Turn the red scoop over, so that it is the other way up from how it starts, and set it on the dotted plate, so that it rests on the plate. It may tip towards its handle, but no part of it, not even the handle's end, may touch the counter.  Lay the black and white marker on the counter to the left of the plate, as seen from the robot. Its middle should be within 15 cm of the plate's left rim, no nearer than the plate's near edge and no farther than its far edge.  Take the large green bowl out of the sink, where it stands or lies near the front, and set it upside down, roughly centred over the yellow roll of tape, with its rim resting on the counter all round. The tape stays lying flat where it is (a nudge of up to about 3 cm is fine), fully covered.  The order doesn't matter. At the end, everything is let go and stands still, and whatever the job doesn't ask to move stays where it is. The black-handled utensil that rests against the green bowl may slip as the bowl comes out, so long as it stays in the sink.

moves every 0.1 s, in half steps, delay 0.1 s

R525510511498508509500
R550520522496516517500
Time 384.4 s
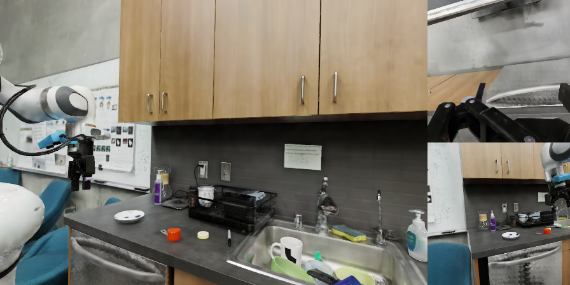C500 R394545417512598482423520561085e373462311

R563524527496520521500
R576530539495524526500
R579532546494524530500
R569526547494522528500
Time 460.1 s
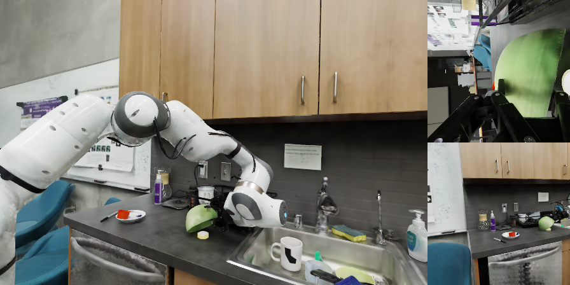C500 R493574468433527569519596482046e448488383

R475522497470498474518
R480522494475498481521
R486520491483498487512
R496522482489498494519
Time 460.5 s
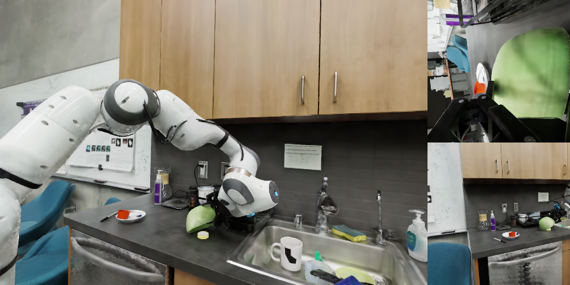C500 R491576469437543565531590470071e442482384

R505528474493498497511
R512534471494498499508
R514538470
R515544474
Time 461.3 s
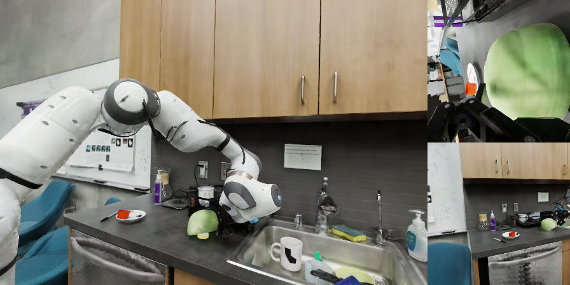C500 R494581463440546565531589465086e443483383

R514536491502492498500
R516524490502490498500
R520516488502490498500
R523504485502490498500
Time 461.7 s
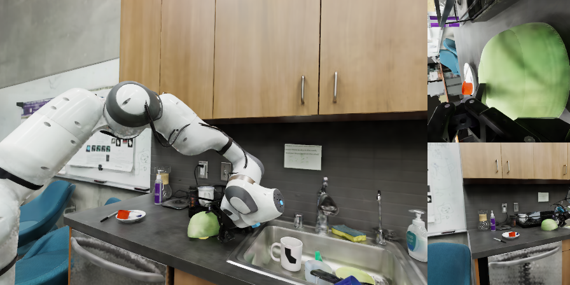C500 R496584461440547565531589465086e444484383

R524492480502490498500
R523454475494490493500
R522418471487490486500
R515386476475490479500
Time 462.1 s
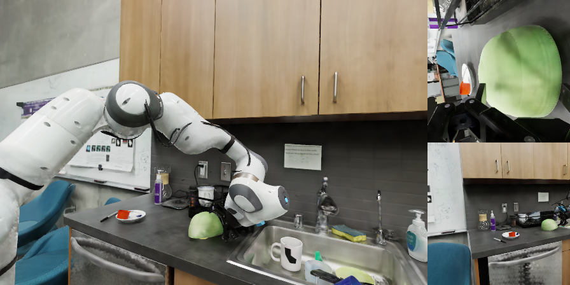C500 R500582459441549565534587464086e444483382

R506362482468492474500
R498356492463494469500
R493362497462496465500
R492412500472496473500
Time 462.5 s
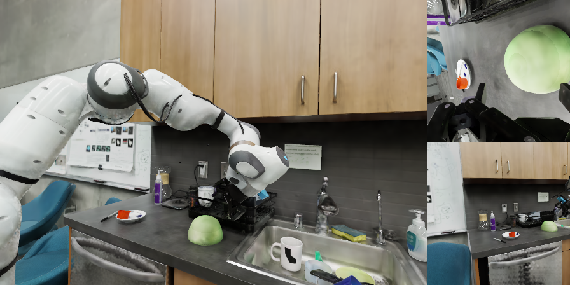C500 R503562456447564555545577454086e436474378

R492458500483498485500
R495500497489498494500
R498528492492498500500
R498532492492498500500
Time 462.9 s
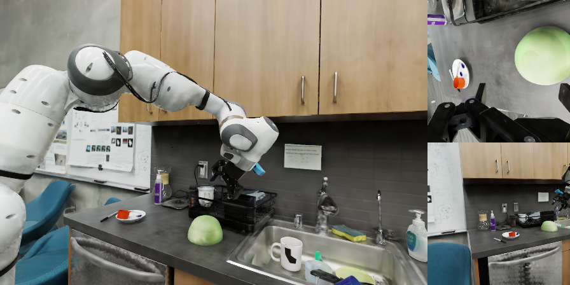C500 R502550456453573550552569449086e429468375

R499526496494498499500
R500520502496496499500
R501510504
R503504503
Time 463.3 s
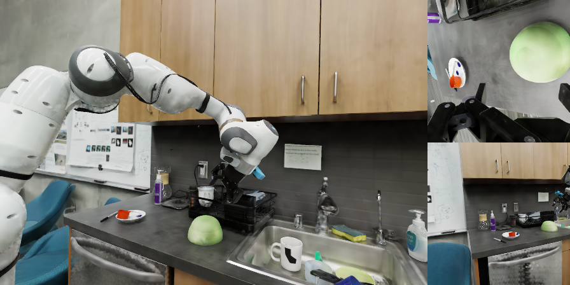C500 R502553455453574548551568447086e429468375

R505498503
R507496503
R506496501
R504498501
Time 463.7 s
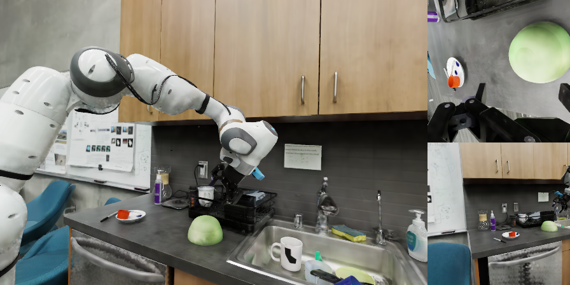C500 R502554456453574548552567447086e430468376

hold
hold
hold
hold
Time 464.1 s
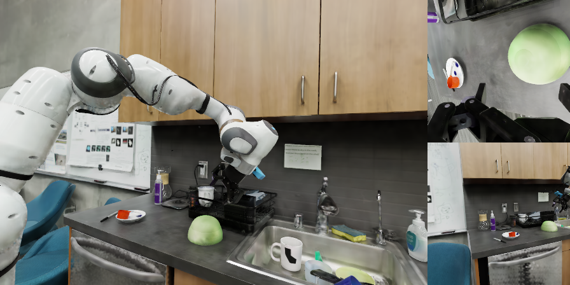C500 R503554456453574548553567448086e430469376

R498498498
R498496498
R498496498
R498496498
R498496498
R498498498
hold
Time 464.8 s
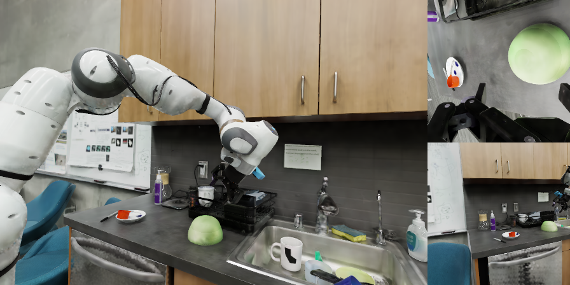C500 R502554456453574547553567448086e430469376

hold
hold
hold
hold
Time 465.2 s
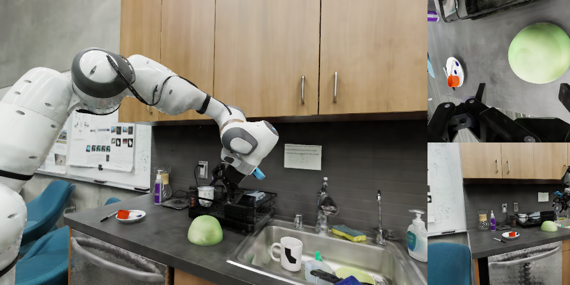C500 R502554456452574547553567448086e430469376

hold
hold
hold
hold
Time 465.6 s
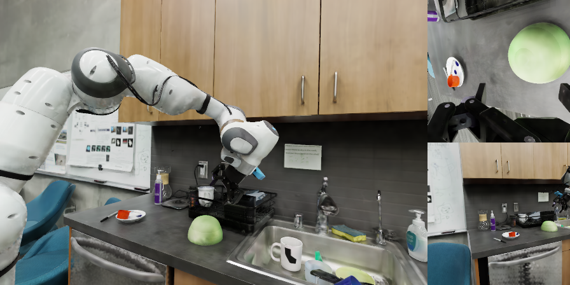C500 R502554455452574547553567448086e430469376

hold
hold
hold
hold
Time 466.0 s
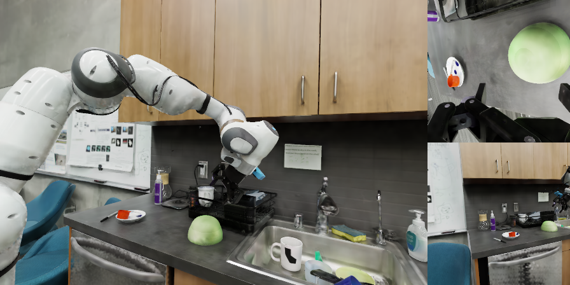C500 R502554456452574547553567448086e430469376

done
